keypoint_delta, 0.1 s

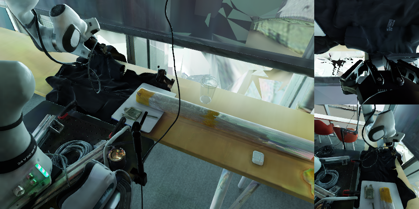R -289 580 1053, 27 81 52, -89 0 45, 40. Camera 745, 0 67 74, 100 0 0

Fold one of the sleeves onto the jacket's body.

R474505451459509510530508473
